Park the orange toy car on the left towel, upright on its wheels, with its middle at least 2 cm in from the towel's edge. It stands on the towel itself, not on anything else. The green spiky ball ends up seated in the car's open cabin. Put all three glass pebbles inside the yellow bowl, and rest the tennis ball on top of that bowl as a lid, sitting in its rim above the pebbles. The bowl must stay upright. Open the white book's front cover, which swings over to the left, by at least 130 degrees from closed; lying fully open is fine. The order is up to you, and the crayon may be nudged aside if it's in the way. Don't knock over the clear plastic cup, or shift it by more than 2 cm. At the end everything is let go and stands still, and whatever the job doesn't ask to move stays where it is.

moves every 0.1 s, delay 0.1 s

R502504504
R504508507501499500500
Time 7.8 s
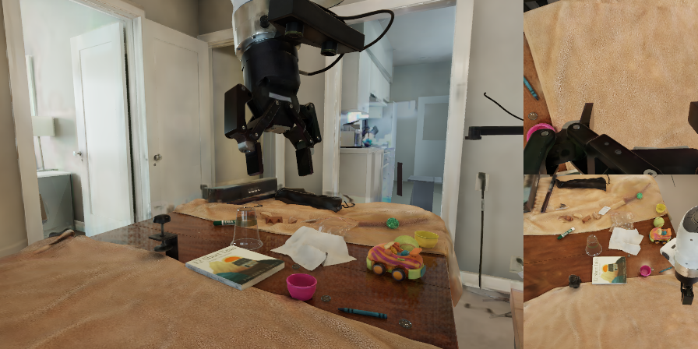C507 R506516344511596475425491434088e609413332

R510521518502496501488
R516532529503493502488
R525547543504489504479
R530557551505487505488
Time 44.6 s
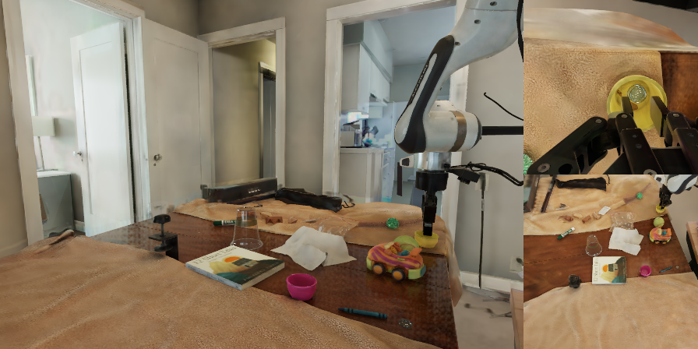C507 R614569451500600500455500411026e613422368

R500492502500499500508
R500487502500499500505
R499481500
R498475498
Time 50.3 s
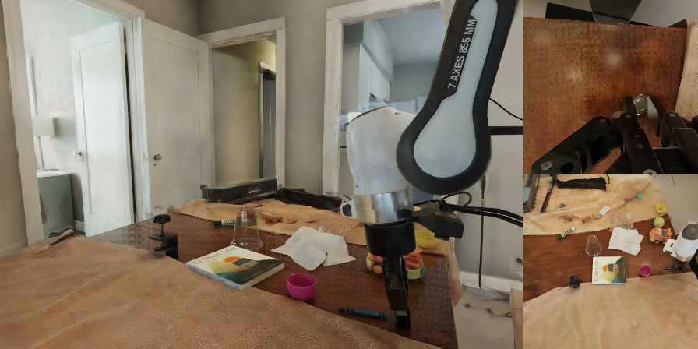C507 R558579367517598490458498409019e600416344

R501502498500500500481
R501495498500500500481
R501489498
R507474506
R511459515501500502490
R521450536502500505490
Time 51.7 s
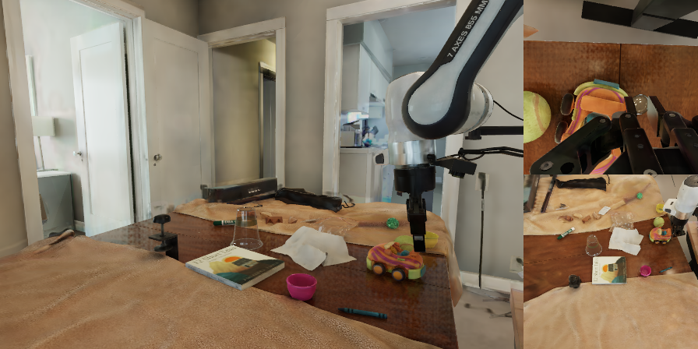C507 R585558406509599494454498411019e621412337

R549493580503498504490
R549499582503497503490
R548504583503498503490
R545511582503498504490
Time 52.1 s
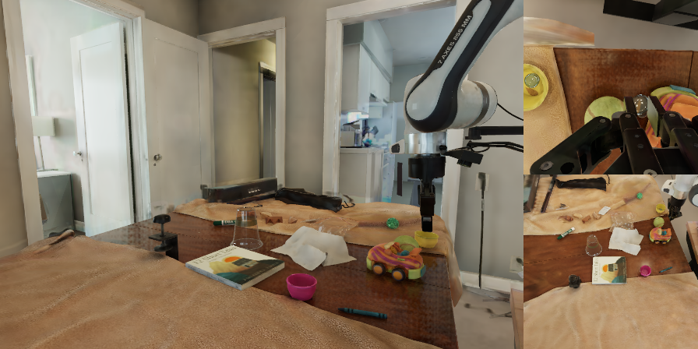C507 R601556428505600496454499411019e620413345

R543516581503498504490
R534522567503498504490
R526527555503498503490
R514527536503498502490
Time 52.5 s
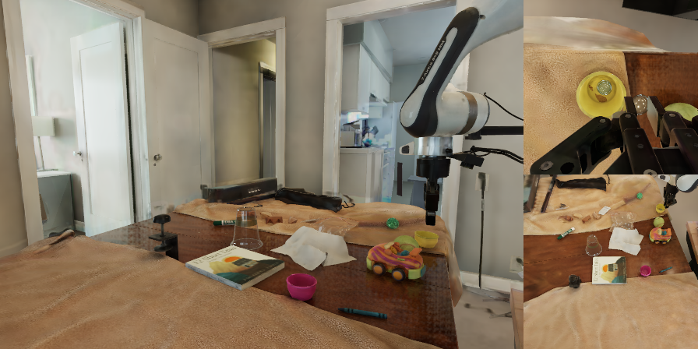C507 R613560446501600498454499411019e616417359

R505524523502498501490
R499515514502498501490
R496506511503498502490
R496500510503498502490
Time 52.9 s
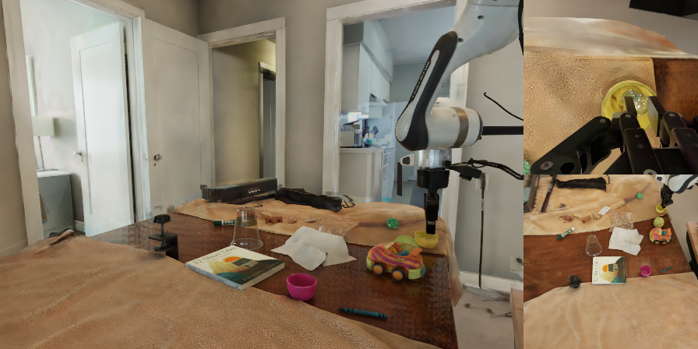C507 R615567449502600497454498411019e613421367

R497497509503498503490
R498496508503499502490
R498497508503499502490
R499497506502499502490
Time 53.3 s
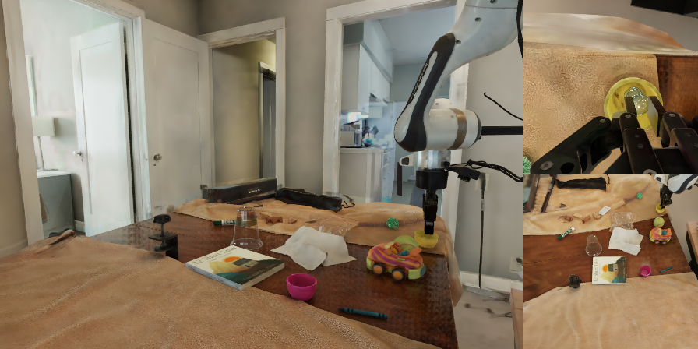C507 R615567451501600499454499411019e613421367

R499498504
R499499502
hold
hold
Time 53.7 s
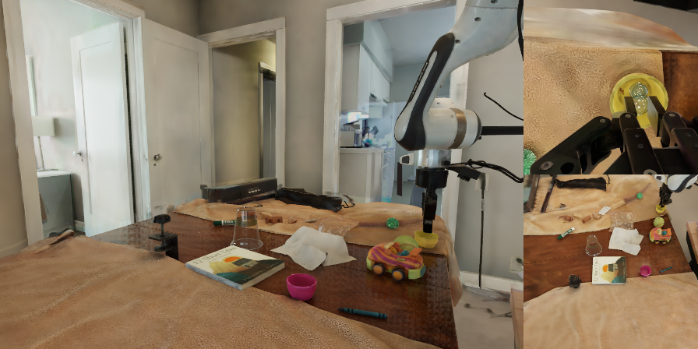C507 R615566452500600500455500411019e613421367

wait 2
R500503500
R500506501
R500509501
R501512501
R501511501
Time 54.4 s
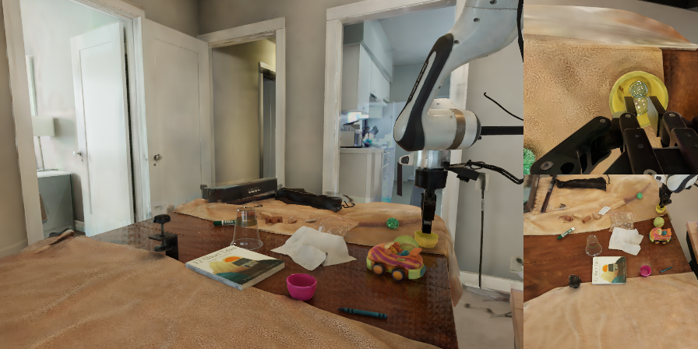C507 R614567452499600500455500411019e613421368

R501508501
R501505501500500499514
R501503502500500499508
R501502502500500500508
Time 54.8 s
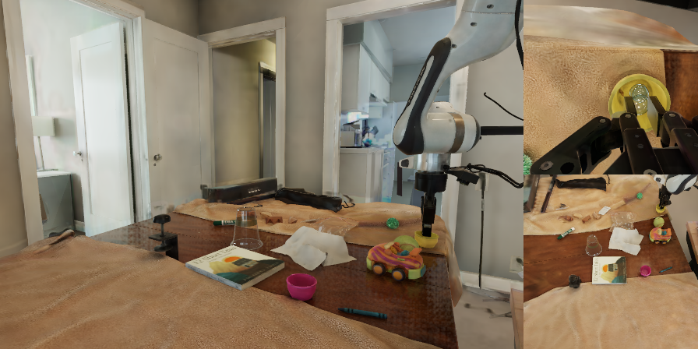C507 R614569452500600500455500411026e612422369

R501503502
R501499501
R501494500
R500490499500500500508
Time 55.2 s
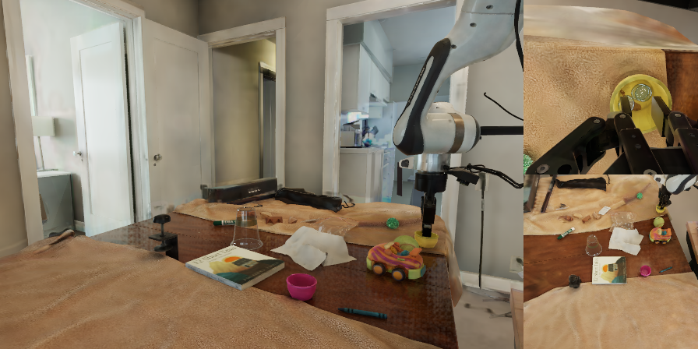C507 R614569452500600500455500411027e612422369

R500486498500500499508
R500483496499503499509
R500480494499506499500
R494477488499520500517
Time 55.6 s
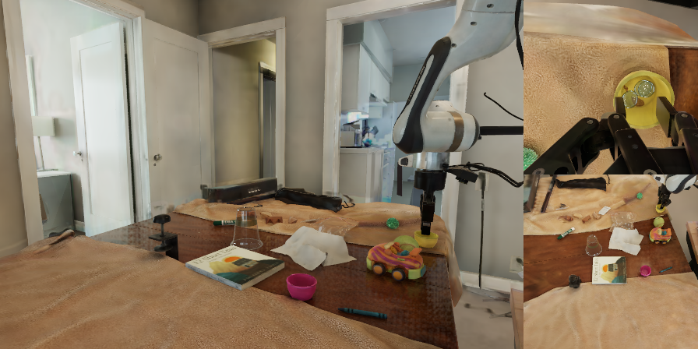C507 R614567454499600501454501411038e613422368

R489475483498532500515
R481476476498542499523
R475478469498547499514
R472482464498550499522
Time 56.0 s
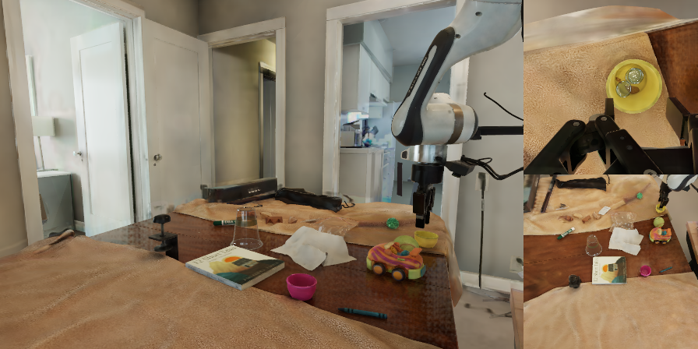C507 R608562451500600501422500438063e613419363

R471484461498551500516
R472487461498551500519
R473488461499552500511
R475491462499552500512
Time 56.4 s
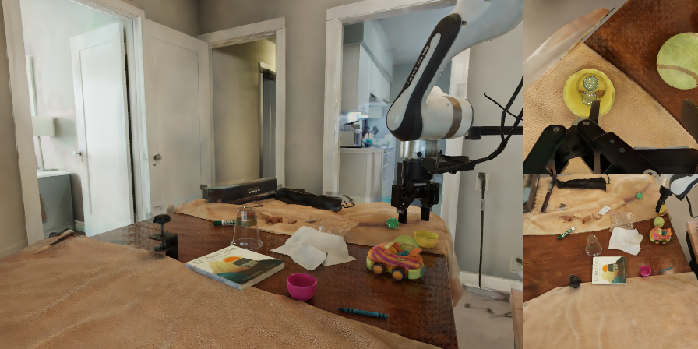C507 R600560445499600501402500478085e613417358

R475493463499552500500
R479498467499551500500
R482503471499549499500
R489508478499536499500
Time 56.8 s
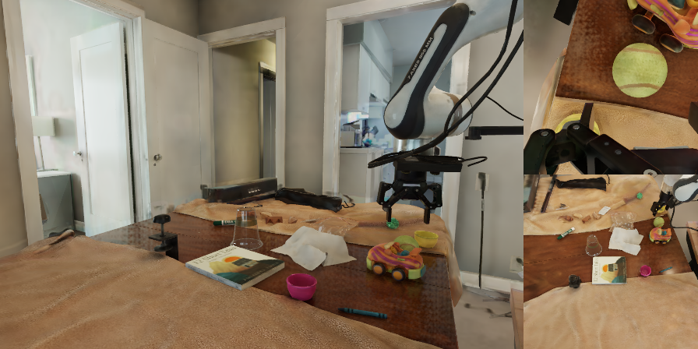C507 R592560438499600500404499529088e614416354

R494512484500523499500
R499510488500512499500
R500507491500507499500
R500504492500504499500
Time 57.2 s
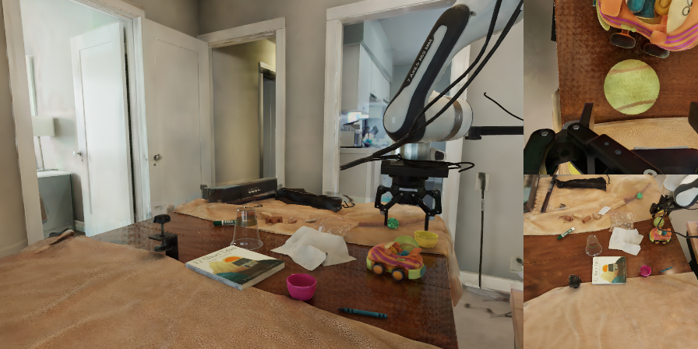C507 R591562436500600500411500545088e613416354

R499502493500503500500
R499502493
R499502493
R499501493
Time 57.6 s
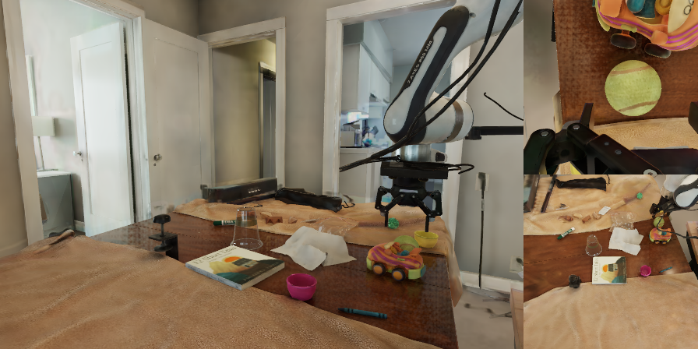C507 R591563435500600500411500547088e613416355

R499500495
R500499497
R501498499
R501497500
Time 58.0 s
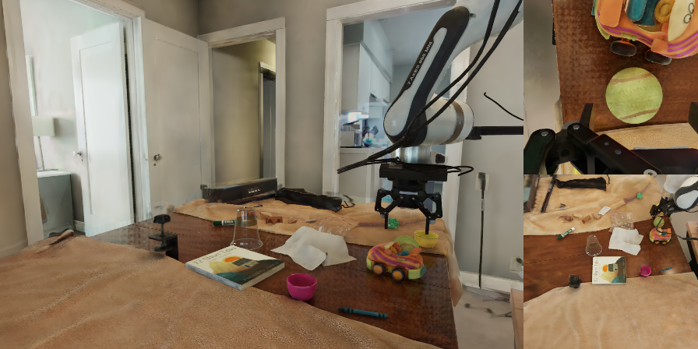C507 R591563434500600500412500548088e612416354

R501497500
R501497500
R500498499
hold
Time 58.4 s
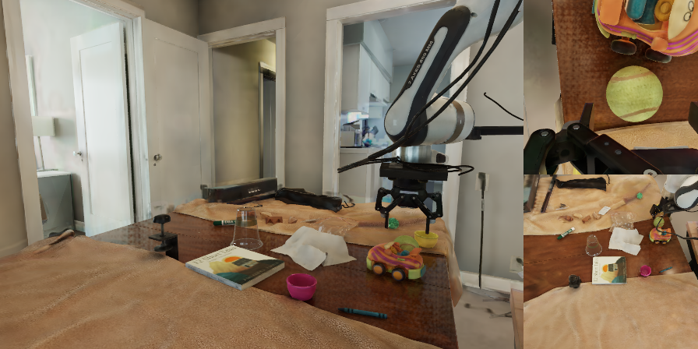C507 R591563434500600500412499548088e613416354

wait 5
R501504501
R501509502
R500518504
R500527505
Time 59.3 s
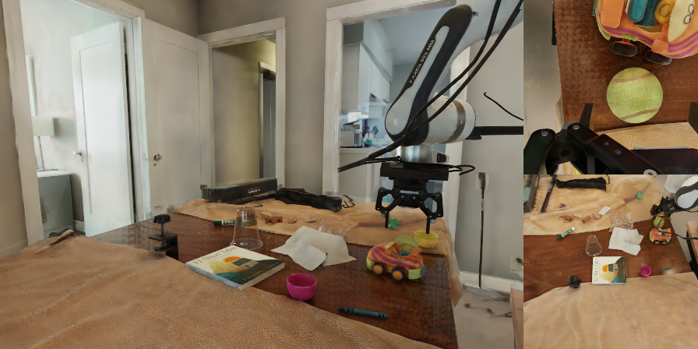C507 R591563434500600500412500548088e612416355

R500534506
R499539505
R498536505
R498531506
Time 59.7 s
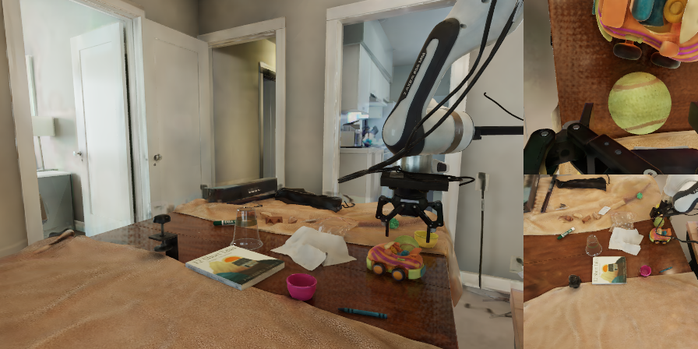C507 R591571433500600500412500548088e609418359

R499522507
R499515509
R499509510500500500460
R499507509500500500460
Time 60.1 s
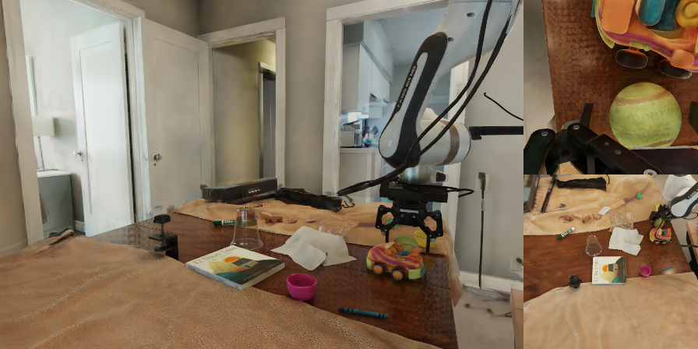C507 R591575433500600500412500548085e606420362

R499507508500500501460
R499507508500500500460
R500507507500500500460
R500506505500499500460
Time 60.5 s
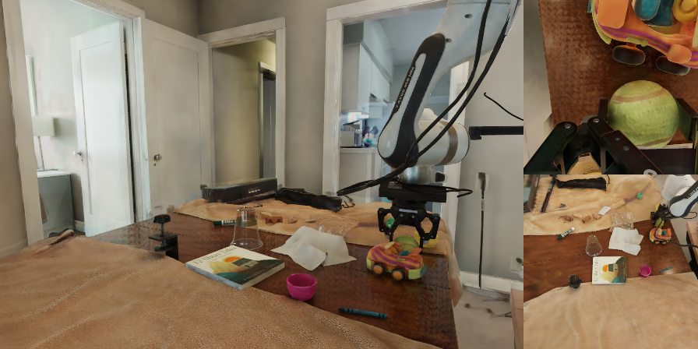C507 R591575434500600500412500548064e605420363

R499500504499499500460
R499494503499500500460
R501477504
R503460503
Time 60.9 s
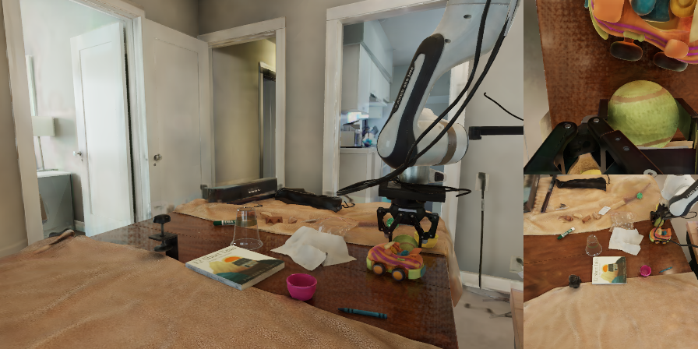C507 R591574435500600501412500548064e607420362

R515448512499495500490
R525442519500490500490
R537449527500485501490
R546460533499481500490
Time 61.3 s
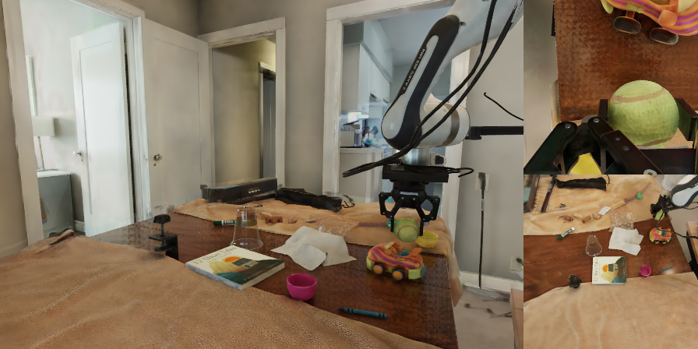C507 R596561442500600501409499541064e612417357

R550471535499479500490
R549479536498479499490
R536486528498484499490
R525491522498488499490
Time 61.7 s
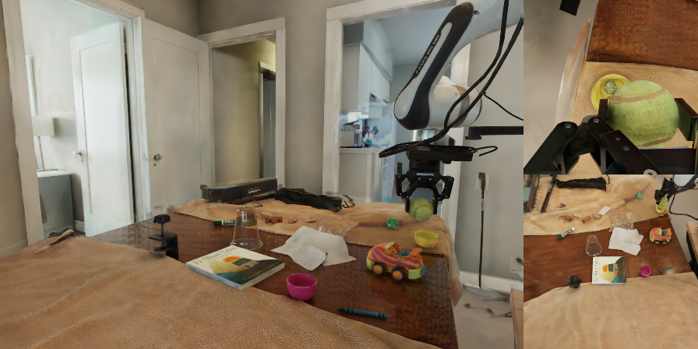C507 R611552452499600502402499522064e616416356

R512497513498493499490
R504501507498496499490
R501502503498498500490
hold
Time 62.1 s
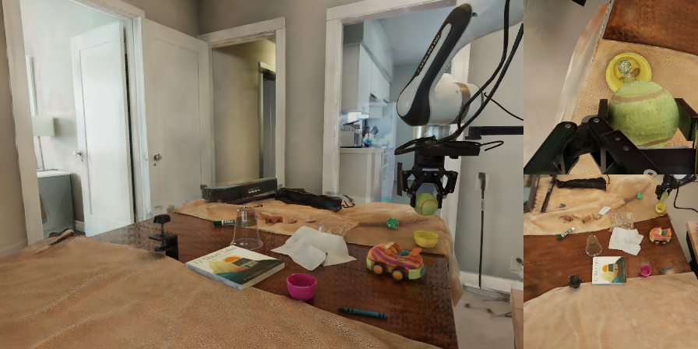C507 R614551455500600502401500517064e616417358

hold
hold
hold
hold
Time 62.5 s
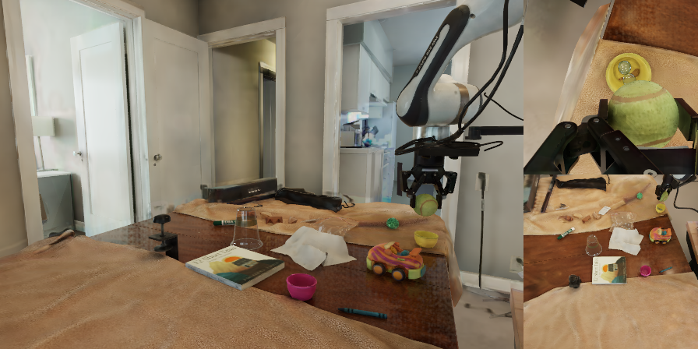C507 R614552455500600501401500516064e616417359

hold
hold
hold
hold
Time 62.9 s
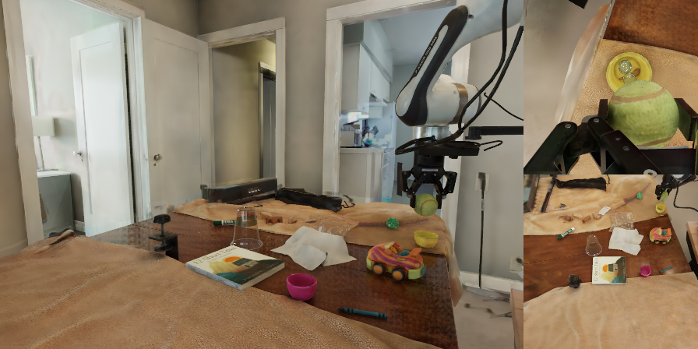C507 R614552455500600500401500516064e615417360

hold
R499506498
R499512496
R499524494
R499534492
R499537494
R498535495
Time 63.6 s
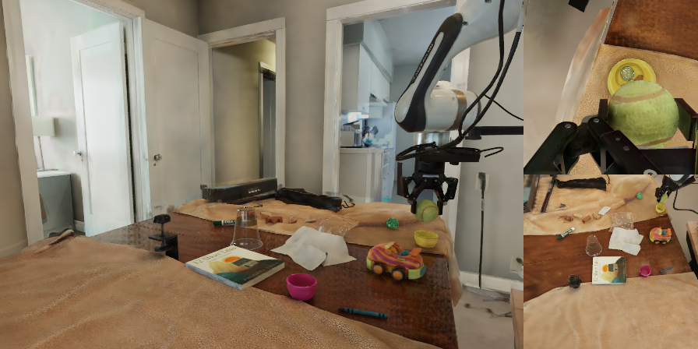C507 R614559453499600498401500517064e614419363

R498529497
R498524499
R499519499
R499516500
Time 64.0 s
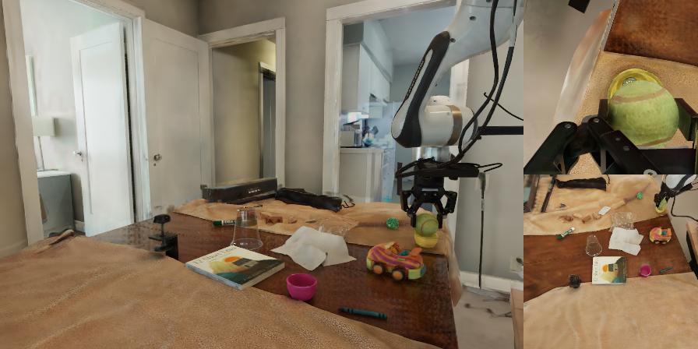C507 R614566453500600498401500516064e611421367

R500511500
R500507500
R500505500502500500525
R500505500502500500525
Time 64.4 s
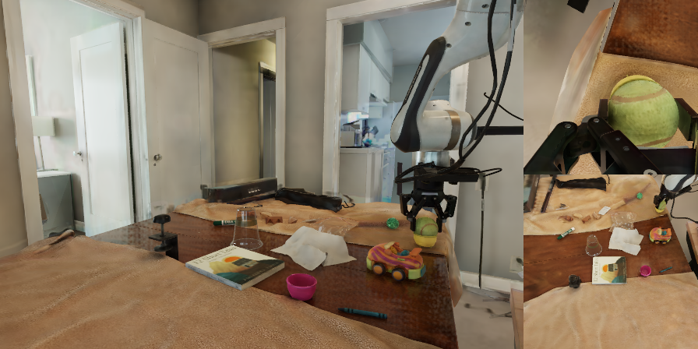C507 R614568453500600498401500516067e610423369

R500505500502500500525
R500504499501500500518
R500496498501500500509
R500488498
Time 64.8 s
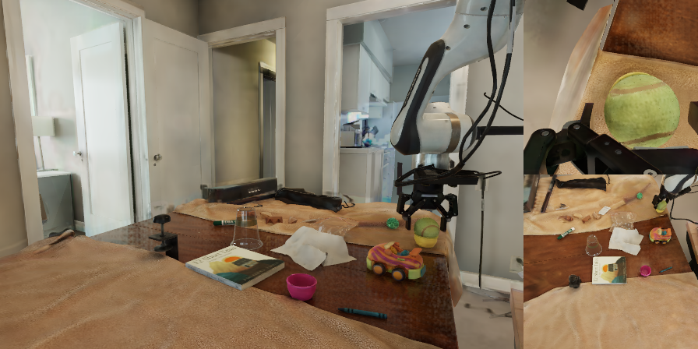C507 R614569453500600499401500516088e610423369

R499471500
R499455502500499500500
R498449523500496500488
R496448543499495500488
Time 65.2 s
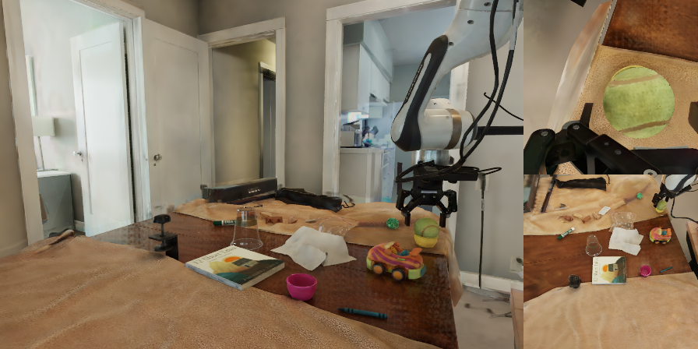C507 R613563456499600501401499514085e611422368

R494463563499494499484
R495480575498492498493
R497500582497491498490
R496517585497491498500
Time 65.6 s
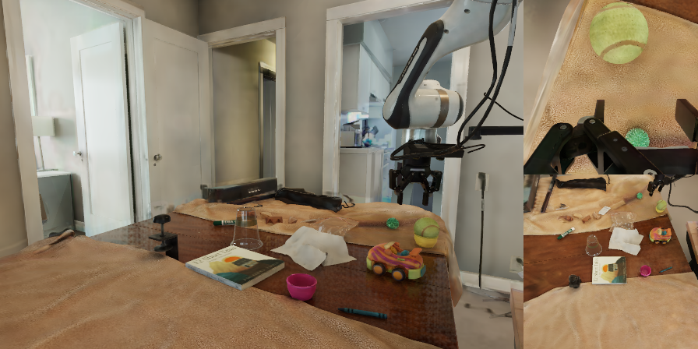C507 R611552474498600503400498507068e610425372

R496529576496492498500
R495535565496493498500
R496532544497495498500
R497525527497497499500
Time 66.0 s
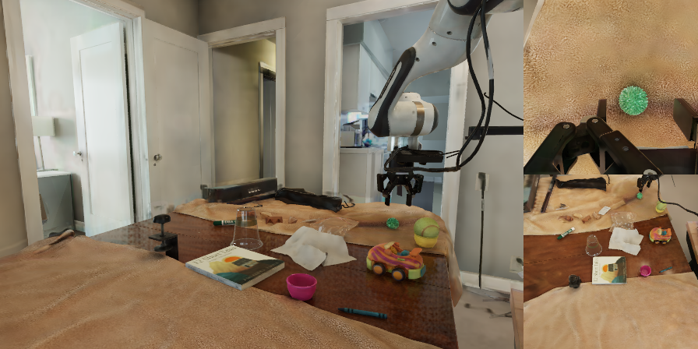C507 R610562493500600502400500500065e606437387

R497513514498498499500
R497502507
R497495504
R498492502
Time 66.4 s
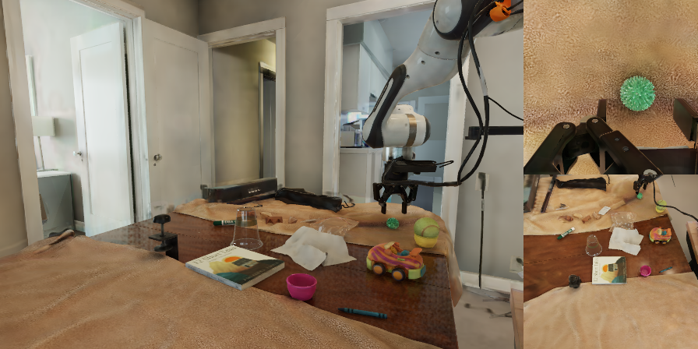C507 R610566496500600501400500499065e605442391

R498493501
R498494500
R499495500
R500496500
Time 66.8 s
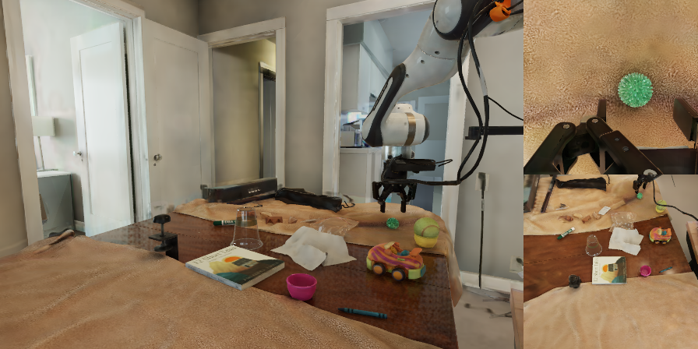C507 R610565496500600501400500499065e605442391

R501498499
hold
hold
hold
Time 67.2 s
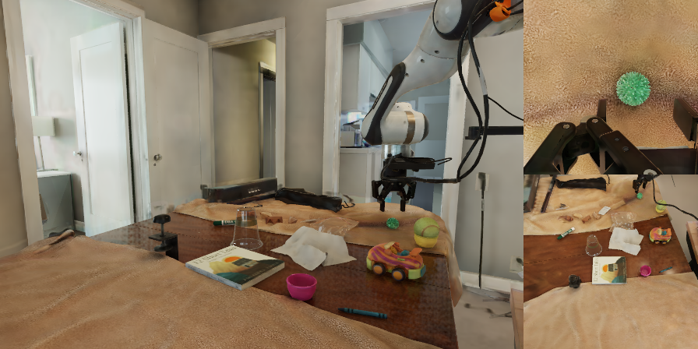C507 R610564496500600500400500499065e605442392

R501505499
R501510499
R501518500
R501525500
R500528502
R499529504
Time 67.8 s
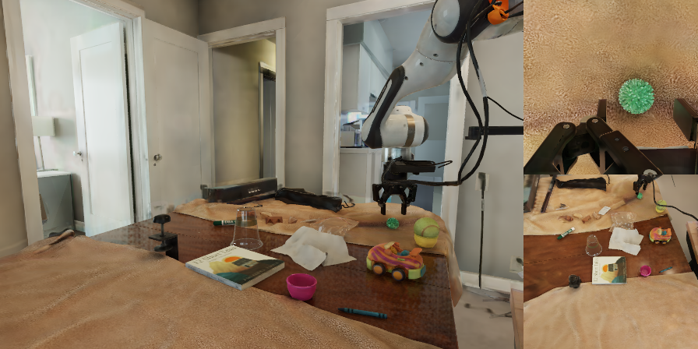C507 R610570495501600498400501498065e605444393

R498526505
R497522506
R497515507
R496509507
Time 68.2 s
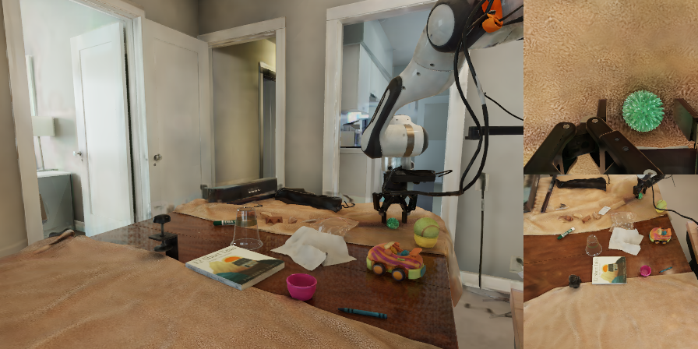C507 R611575494501600498400501498065e604446395

R496505507502500501460
R496503507502500501460
R497503507502500501460
R497504506502500501460
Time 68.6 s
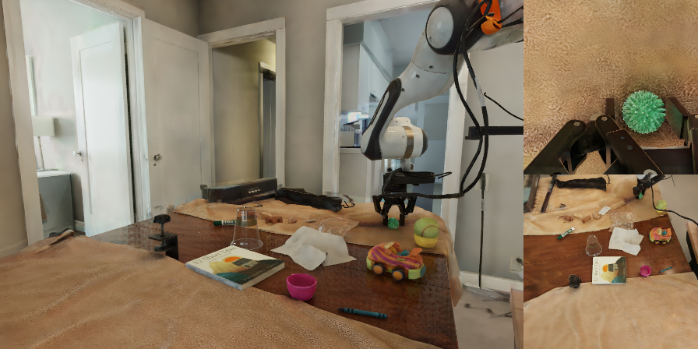C507 R610576495501600498400501498039e604447395

R498504505502500501460
R498503503501500501466
R498496503501500501472
R498489502501500500472
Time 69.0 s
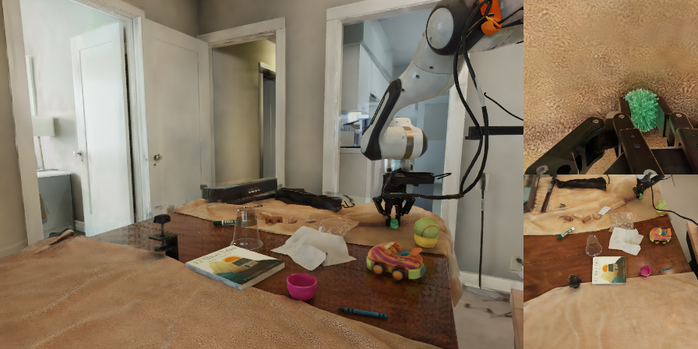C507 R610576495500600499400500498028e605447395

R494474490501495500472
R490460477501489500490
R482451451500484500490
R476448425499480499490
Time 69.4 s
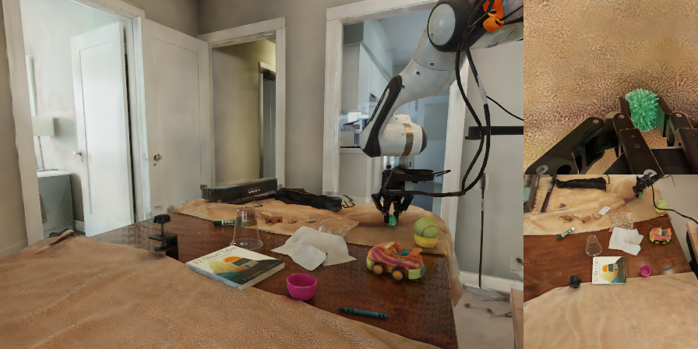C507 R608570495499600501400499491028e605442391

R471452404499478499490
R469458392499478499490
R470465385499478500490
R472469383500478500490
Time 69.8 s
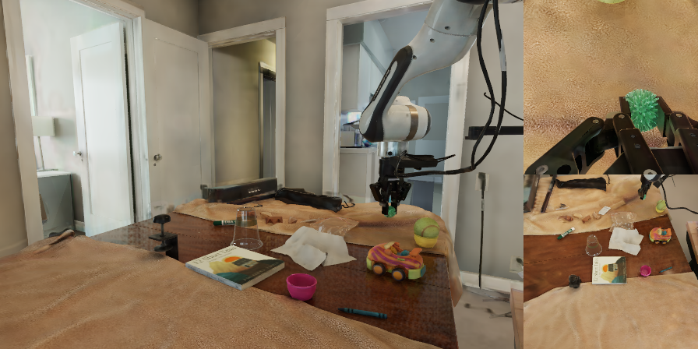C507 R597560474500600500405500470028e606428376

R473474384500477500490
R474477385500477500490
R473482387501477501490
R474485389501477501490
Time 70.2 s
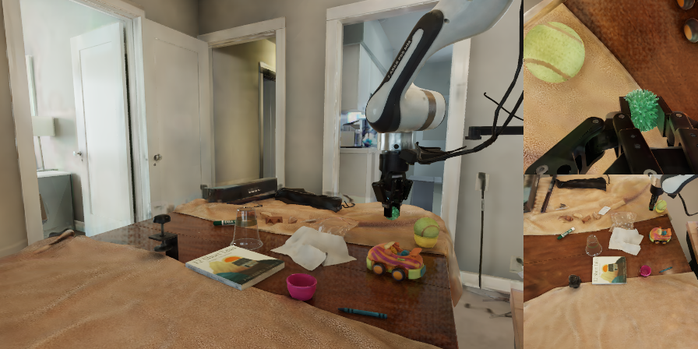C507 R587555446501600499414500449028e611417357

R477493399501477501490
R481500408501478501490
R490507434501483501490
R498512456501487500490
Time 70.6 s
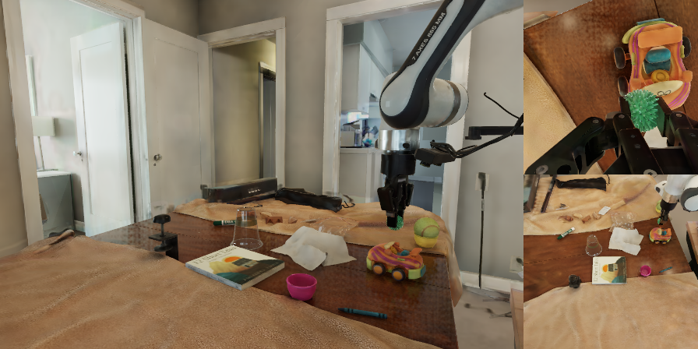C507 R578555421500600499427499432028e617413344

R504508475501492500490
R505504486501495500490
R505500490
R504499491
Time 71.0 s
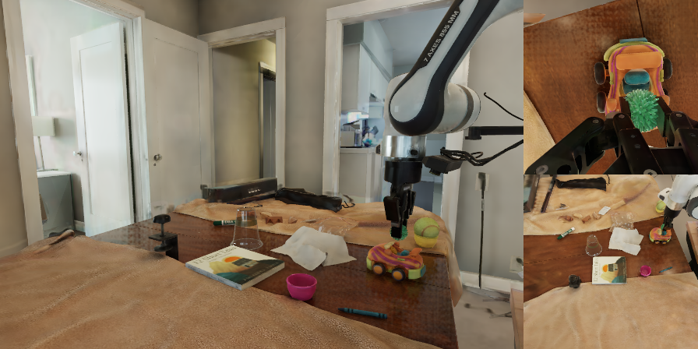C507 R578558417500600499431499428028e618413342

R504499491
R504499491
R504498492
R503497494
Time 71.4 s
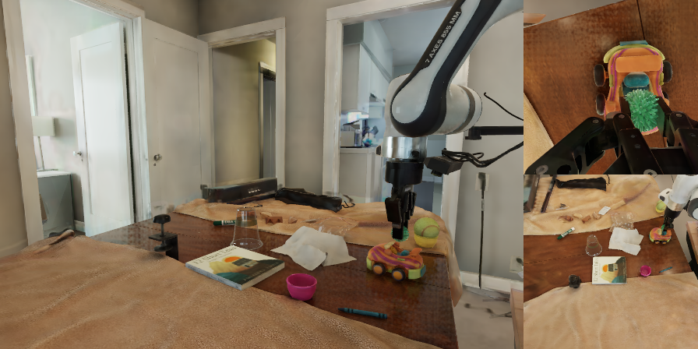C507 R579558416500600499432500427028e619413341

R502496496
R501497498
hold
hold
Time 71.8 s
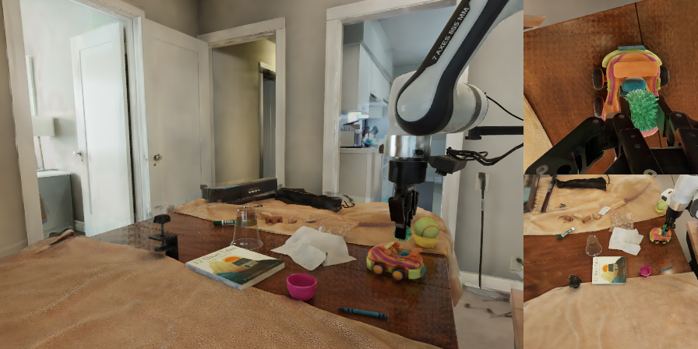C507 R579557414499600500433500426028e620412340

hold
hold
hold
hold
hold
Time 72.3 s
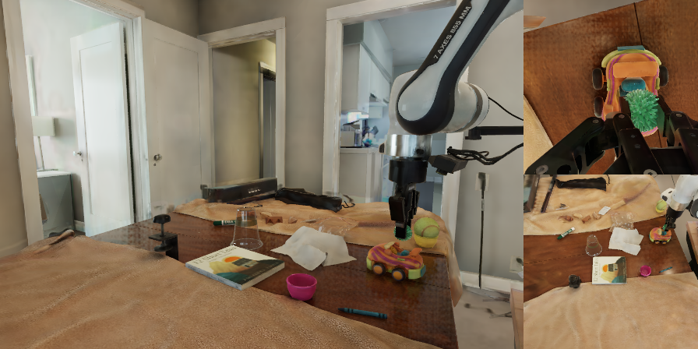C507 R579557414499600500432500427028e620412339

hold
hold
hold
hold
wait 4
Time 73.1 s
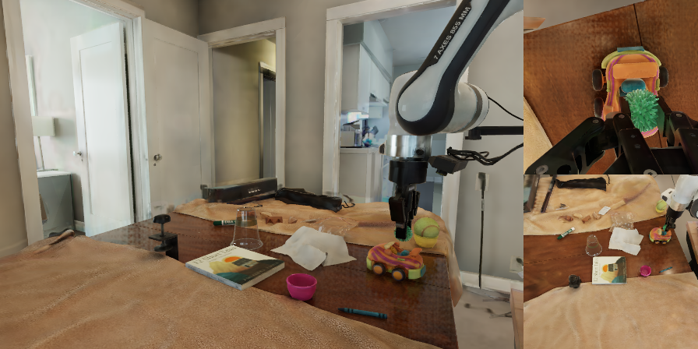C507 R579557414500600500432500427028e620412340

R499499502
R499499502
R498504503500501500490
R498508504500502500490
R498515503
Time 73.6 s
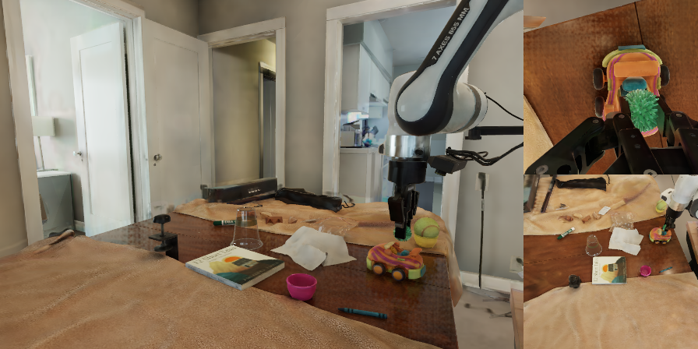C507 R579558415500600500431500427028e619413341

R498519504
R497522503
R497522502
R497519502
